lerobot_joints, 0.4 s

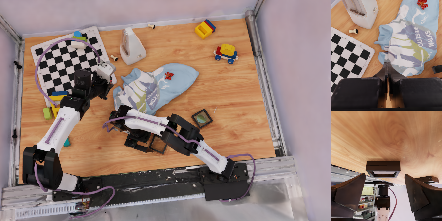R joints 59 131 101 -78 0 -2, 169 -29 33, -16 -27 -95, 88 -47 -1, 86. L joints -19 90 63 -10 20 15, 392 120 159, 59 -57 -58, -70 -72 0, 0. Camera -99 -48 1274, 30 -3 -95, -11 -99 0
{"right_j1.pos": 59.3, "right_j2.pos": 131.3, "right_j3.pos": 101.2, "right_j4.pos": -77.7, "right_j5.pos": -0.4, "right_j6.pos": -2.3, "right_grip.pos": 99, "left_j1.pos": -18.7, "left_j2.pos": 89.7, "left_j3.pos": 62.9, "left_j4.pos": -10.4, "left_j5.pos": 20.4, "left_j6.pos": 15.5, "left_grip.pos": 0}

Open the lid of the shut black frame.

{"right_j1.pos": 59.8, "right_j2.pos": 131.6, "right_j3.pos": 99.8, "right_j4.pos": -76.2, "right_j5.pos": -0.4, "right_j6.pos": -1.2, "right_grip.pos": 100, "left_j1.pos": -18.7, "left_j2.pos": 89.7, "left_j3.pos": 62.9, "left_j4.pos": -10.4, "left_j5.pos": 20.4, "left_j6.pos": 15.5, "left_grip.pos": 0}
